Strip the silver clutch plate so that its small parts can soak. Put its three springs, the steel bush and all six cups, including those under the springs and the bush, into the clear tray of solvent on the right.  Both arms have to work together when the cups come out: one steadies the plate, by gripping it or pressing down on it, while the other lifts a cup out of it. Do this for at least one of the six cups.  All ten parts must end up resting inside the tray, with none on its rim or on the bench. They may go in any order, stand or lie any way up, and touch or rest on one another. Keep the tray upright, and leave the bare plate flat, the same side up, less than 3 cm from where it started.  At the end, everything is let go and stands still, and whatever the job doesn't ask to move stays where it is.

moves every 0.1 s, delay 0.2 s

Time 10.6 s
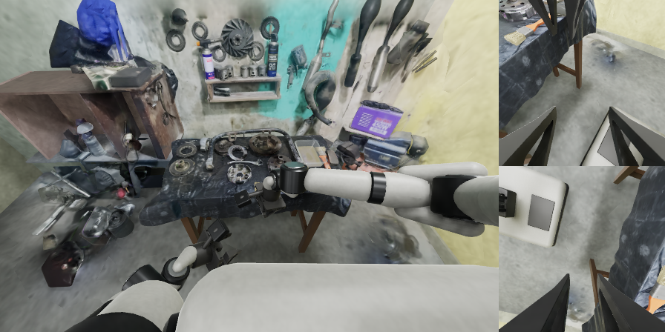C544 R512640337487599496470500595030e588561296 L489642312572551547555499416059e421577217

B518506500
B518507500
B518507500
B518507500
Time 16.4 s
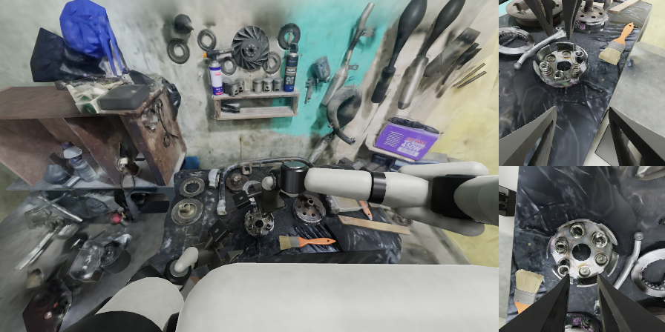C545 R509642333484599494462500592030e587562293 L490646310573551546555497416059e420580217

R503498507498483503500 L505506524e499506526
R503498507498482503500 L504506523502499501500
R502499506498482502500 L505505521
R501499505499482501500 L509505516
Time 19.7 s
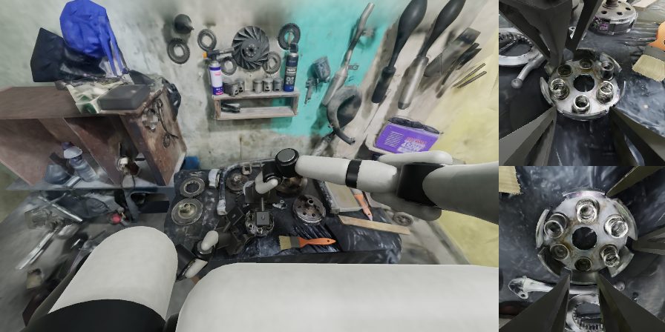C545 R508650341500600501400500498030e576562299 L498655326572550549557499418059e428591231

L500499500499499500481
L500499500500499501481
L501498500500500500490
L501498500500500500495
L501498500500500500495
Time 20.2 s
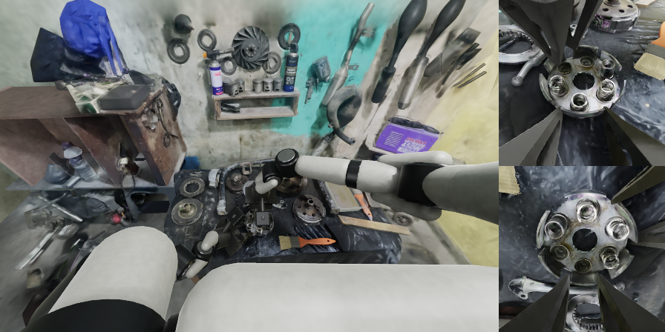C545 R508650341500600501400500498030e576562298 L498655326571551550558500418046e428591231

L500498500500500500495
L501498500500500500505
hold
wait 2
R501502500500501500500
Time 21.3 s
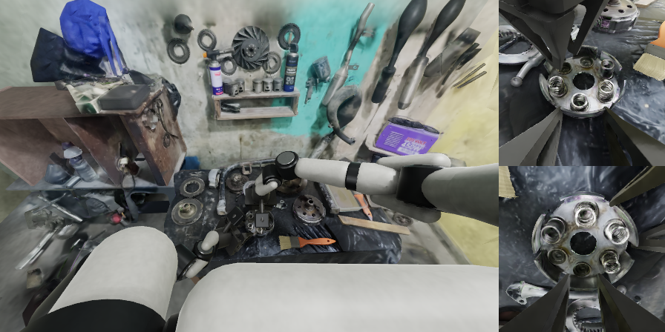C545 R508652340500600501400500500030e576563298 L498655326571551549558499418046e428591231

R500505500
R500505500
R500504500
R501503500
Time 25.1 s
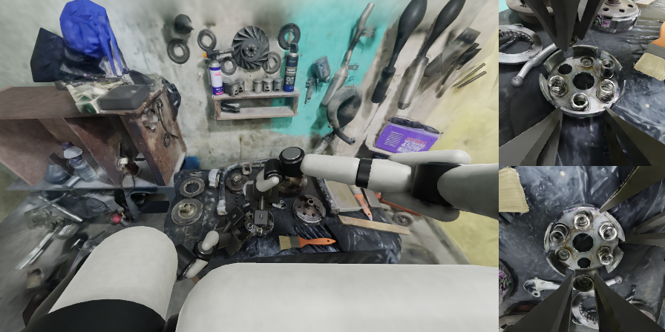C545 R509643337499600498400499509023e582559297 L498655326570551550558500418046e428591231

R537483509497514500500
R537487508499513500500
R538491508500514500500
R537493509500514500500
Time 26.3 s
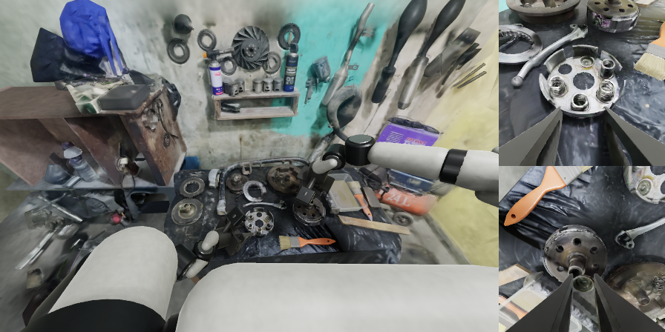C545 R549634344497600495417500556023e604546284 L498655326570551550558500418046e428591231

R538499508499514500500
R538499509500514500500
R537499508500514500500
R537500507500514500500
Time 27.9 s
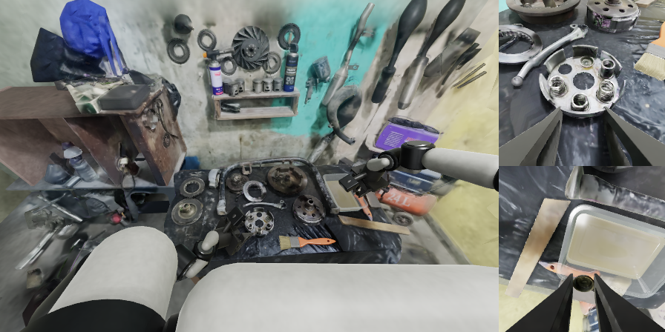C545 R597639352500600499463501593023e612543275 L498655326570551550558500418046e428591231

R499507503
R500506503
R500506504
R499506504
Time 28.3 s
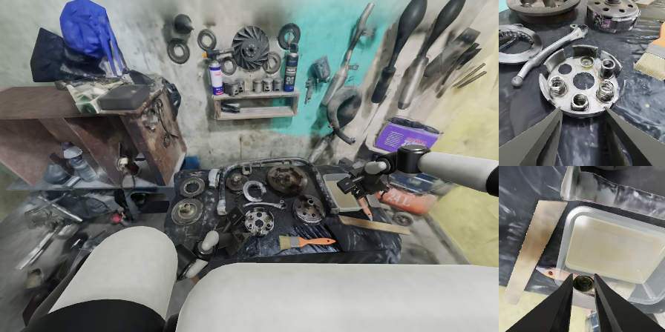C545 R597643352500600500466500594023e611546276 L498655326570551550558500418046e428591231

R497504503
R497502502
R498499503
R499498503
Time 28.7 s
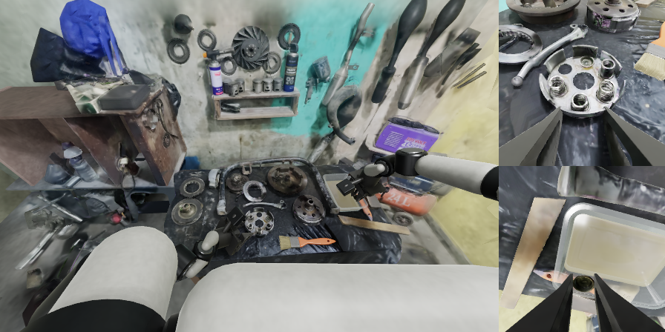C545 R598646352500600500467500594023e611547276 L498655326570551550558500418046e428591231

R499498503
R499498503
R498499502
R498499501
hold
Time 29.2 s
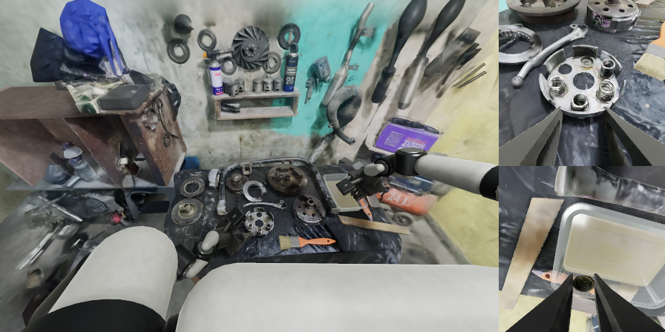C545 R598646353500600500467500594023e611548276 L498655326570551550558500418046e428591231

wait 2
R500503503
R501507506
R499511503
R497513499
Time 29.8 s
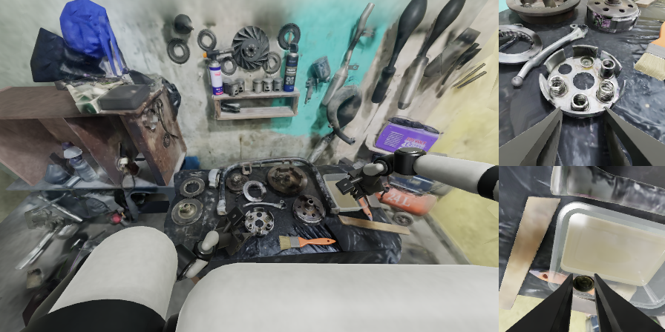C545 R598646354500600501467500594023e610548277 L498655326570551550558500418046e428591231

R498512497
R499510498
R499507499
R499507500
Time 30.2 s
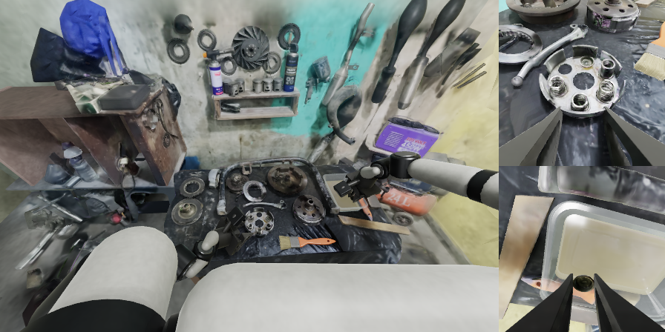C545 R598651354500600500467500594023e608552278 L498655326570551550558500418046e428591231

R499507500
R499508499
R498506498
R498503498
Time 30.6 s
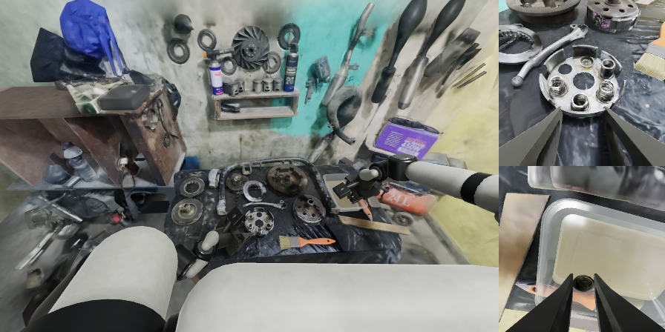C545 R598654355500600500467500594023e608554279 L498655326570551550558500418046e428591231

hold
hold
hold
R500499500500500500514 L500499500500500500514
R500499500500500500508 L500499500500500500510
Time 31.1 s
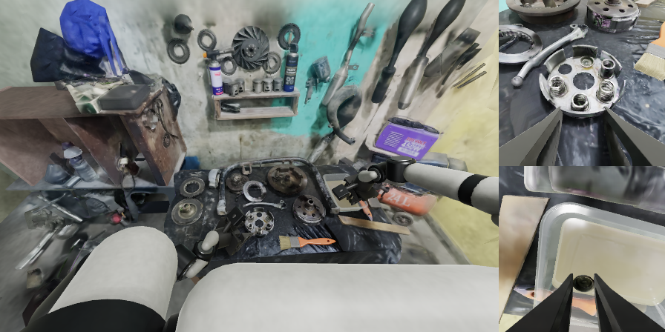C545 R597655354500600500467500594023e607555279 L498655326570551550558500418046e428591231

L500499500500500500506
hold
hold
hold
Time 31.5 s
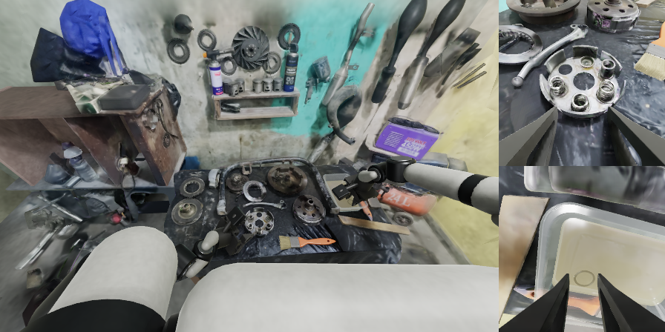C545 R597655354500600500467500594031e607554279 L498655326570551550558500418056e428591231

R500488500
R500477500
R498467499499503502500 L494496496
R499461499498506503500 L488493492
R490465497498507505500 L480489485
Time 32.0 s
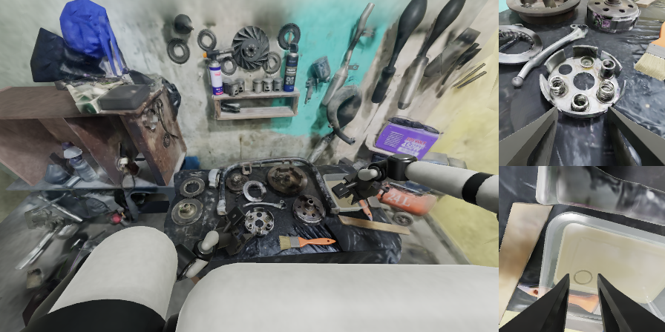C545 R596652354499600500465499594031e608553278 L498655326570551550558500418056e428591231

R480472494497508506500 L473490480500500500500
R472481490496508507500 L472489478
R468485489497507507500 L472491477499500499500e469458505
R468489490498507505500 L475492478e468451517
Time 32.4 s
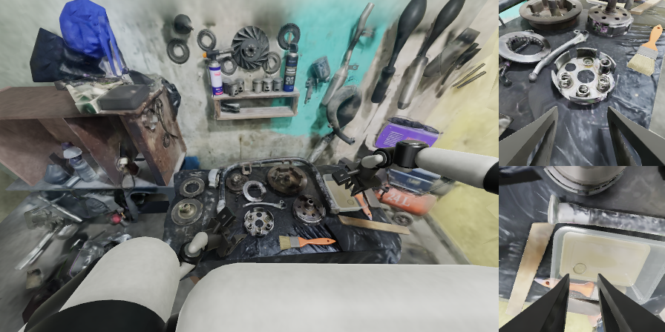C545 R589639354490599499475499597031e611546276 L490649323571549551558500418056e420583229

R468492490498508503500 L475493480
R466494491499508502500 L477493483
R464495492500507501500 L482496480499502500500
R462496492500507500500 L482498482499503501500
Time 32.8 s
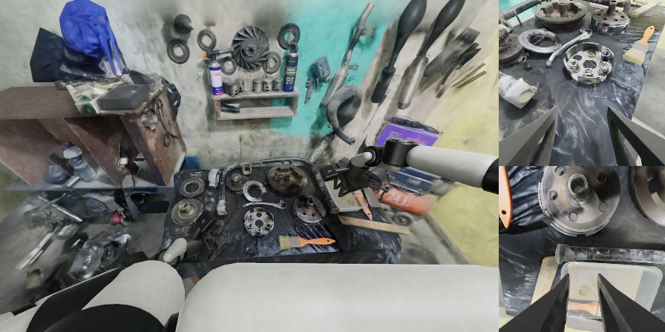C545 R577635351484599497484500599031e612544275 L480645318571547552560500420056e410567234

R460497492499507501500 L480498488e499473520
R459497491499506501500 L485492497e500482507
R461498491499506501500 L487491500
R460498490499506501500 L492493502
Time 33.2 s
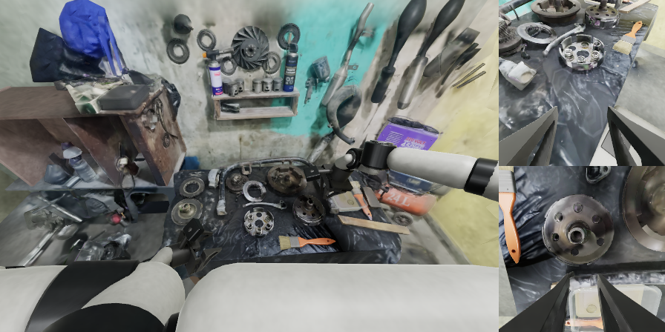C545 R562635348484599500496500600031e610546278 L473643310572548550558498418056e406549252

R460498491499507501500 L495498500
R459499489499507501500 L498500500
R459500489499506501500 L498500500
R459501487498506501500
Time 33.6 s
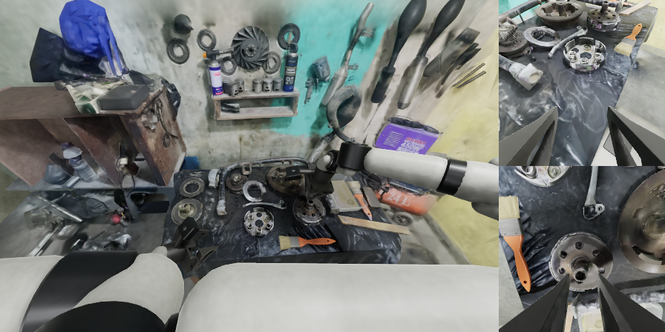C545 R548634346484599502506498600031e605551282 L471641310572547550558499418056e406547253

R460502486498507501500 Le499501494
R459501486498506501500 Le499502493
R459502486498506501500 L500498503
R459503487498506501500
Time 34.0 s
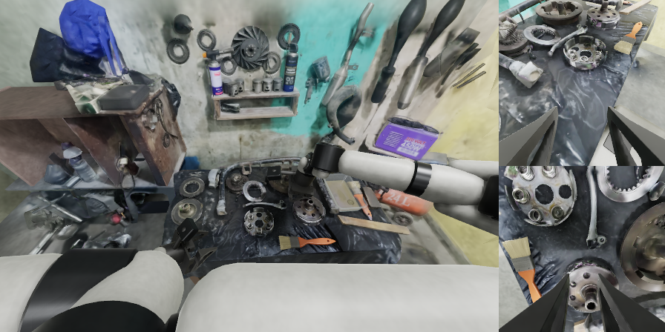C545 R533634344484599505516498599031e598558287 L471641310572547551558499418056e406546253

R460504486498506501500
R462506487497507497500
R463508488497507494500
R464510489497505494500
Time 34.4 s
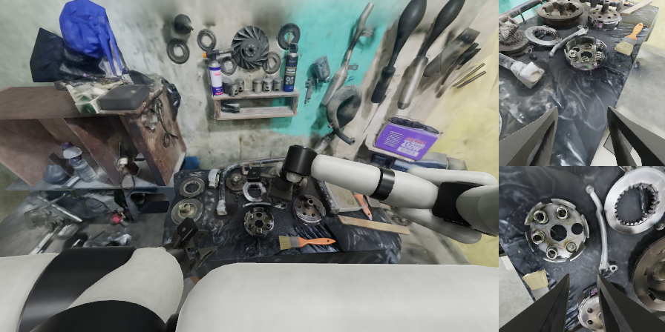C545 R518635341484599506525499597031e587566291 L471641310572547551558500418056e406547252

R467511490497504494500
R483508493498503495500
R488509494498503496500
R491512496498503495500
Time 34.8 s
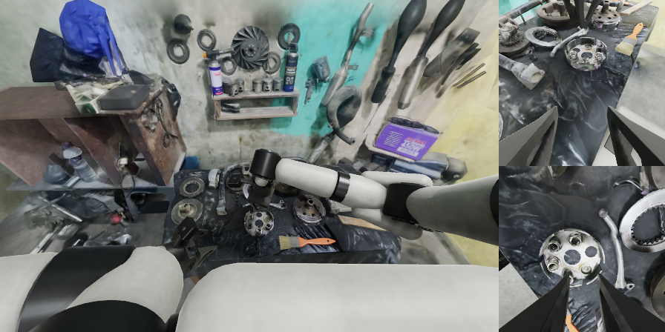C545 R506639338492600503532500595031e572572295 L471641310572547551558500418056e406547252

R492512494497503496500
R493508495498502498500
R498509495498501498500
R501511495498501497500
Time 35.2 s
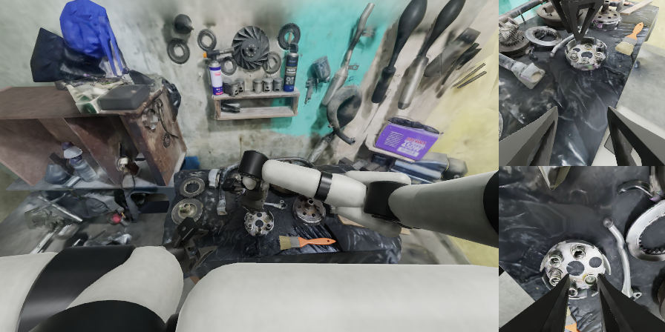C545 R502644338497600502536499593031e565573297 L471641310572547551558500418056e406547252

R500508497
R499507496
R500508497
R501509497
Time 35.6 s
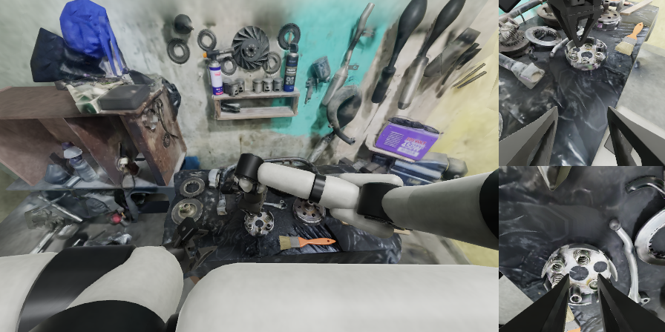C545 R502647337499600500538500593031e562574297 L471641310572547551558500418056e406547252

R500507497e498495502
R500503497e498494503
R500500497
R500497500
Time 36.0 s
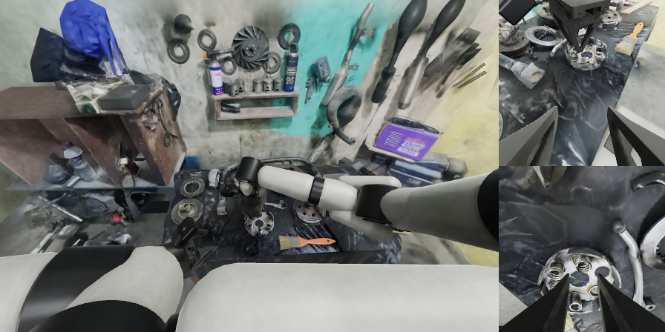C545 R502651336500600500538500593031e562574296 L471641310572547551558500418056e406547252

R499498499
R499498499
hold
hold
hold
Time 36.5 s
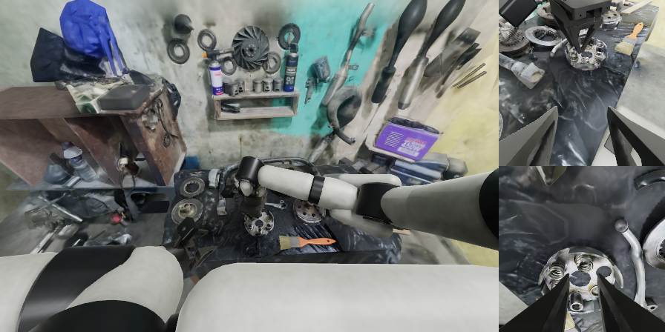C545 R502651336500600500538500593031e561574297 L471641310572547551558500418056e406547252

hold
R499502500
R498505501
R498505501
R500506500
R500507500e497495502
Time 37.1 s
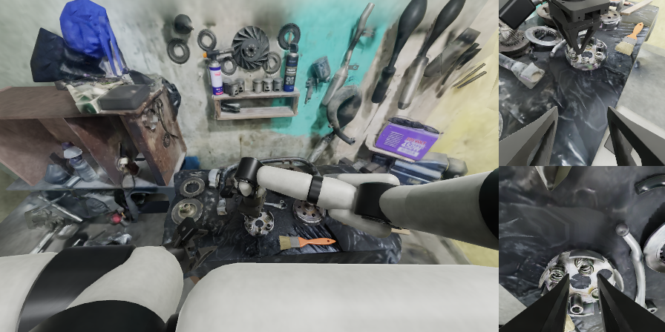C545 R501651336500600500537500593031e561573297 L471641310572547551558500418056e406547252

R501507500e497494503
R501505500
R500504502
R499505500
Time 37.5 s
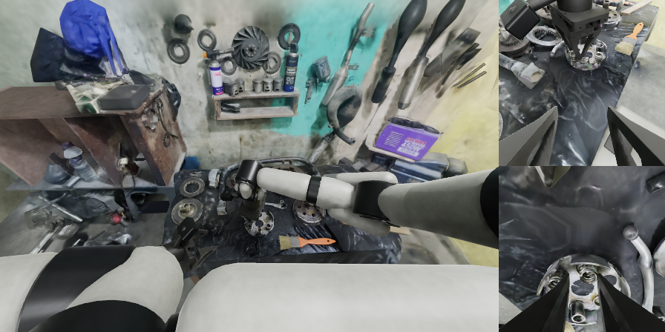C545 R501654336500600499537501593031e560573297 L471641310572547551558500418056e406547252

R501505500
R500505499
R500504499
R500504499e497493503
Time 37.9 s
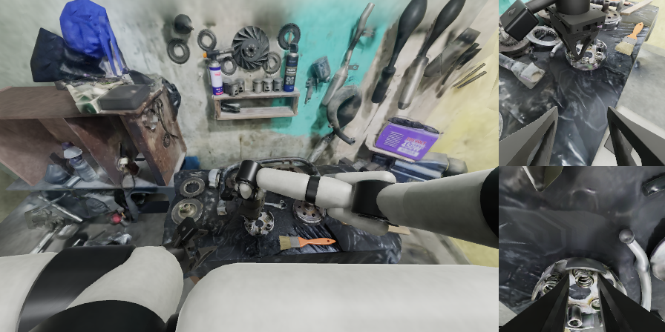C545 R501655337500600500537500593031e559572298 L471641310572547551558500418056e406547252

R501504499e497492503
R502502500
R502502500
R501503499
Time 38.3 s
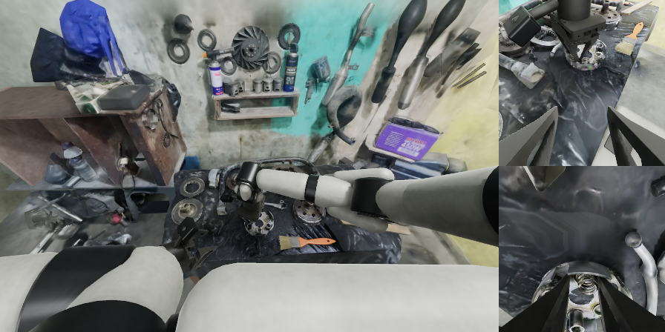C545 R501657336500600500537500593031e558571298 L471641310572547551558500418056e406547252

R501504499
R500500500
R500500500
hold
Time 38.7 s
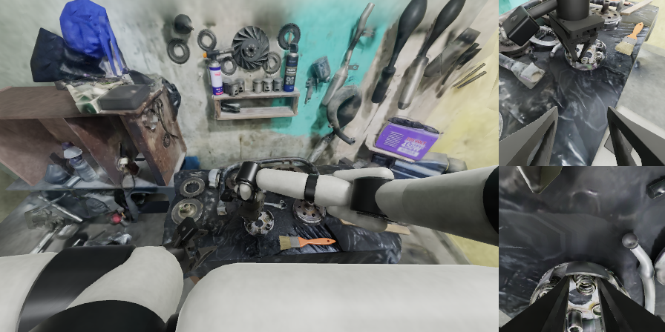C545 R501657337500600500537500593031e558571298 L471641310572547551558500418056e406547252

hold
hold
hold
R501500499500500500487
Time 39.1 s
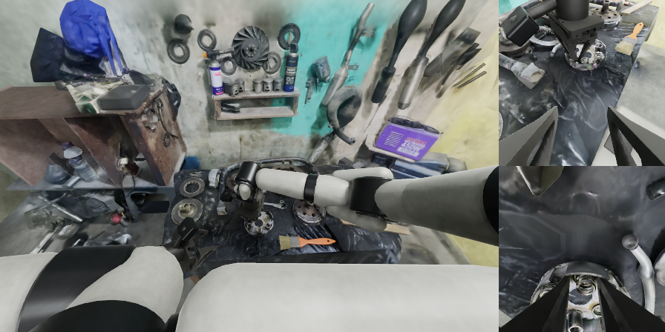C545 R501657337500600500537500593031e558571298 L471641310572547551558500418056e406547252

R501500500500500500487
R501500500500500500493
R501500499500500500495
R501500500500500500495
R500500500500500500495
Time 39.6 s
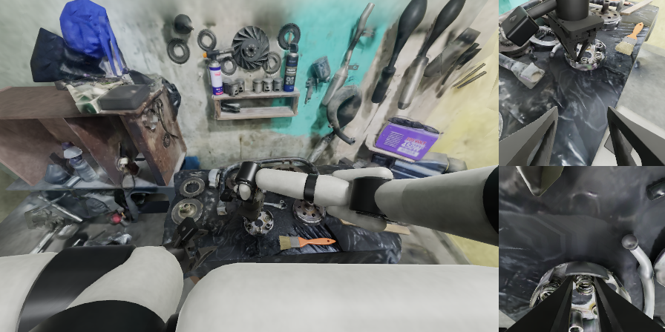C545 R501657337500600501537500593023e558571298 L471641310572547551558500418056e406547252

R499499500500500500505
R500500500
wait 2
R501498499
R501496499
R501492499
R502489499
R505481499
R506474499500501501500e513484506
R510467504501500503500e523480506
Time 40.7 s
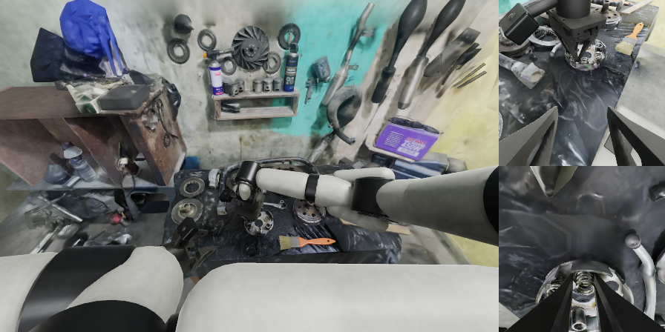C545 R500656336499600500536500593023e558571298 L471641310572547551558500418056e406547252

R516463509503499504500
R523469509503500505500
R531474511503501505500
R535481515502501505500e537468498
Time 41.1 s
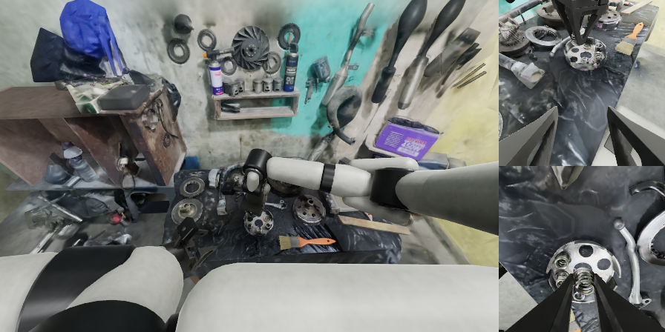C545 R503644336494600502535501594023e568565299 L471641310572547551558500418056e406547252

R535483516502501506500e535464497
R537485517503500504500
R537488515502500503500
R536492514
